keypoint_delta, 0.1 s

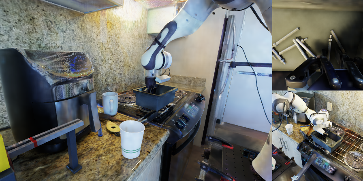R 99 290 830, 0 100 0, -60 0 -80, 24. Camera 319, 1 25 97, 100 -3 0

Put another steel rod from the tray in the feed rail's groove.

R499503500499500497504500505
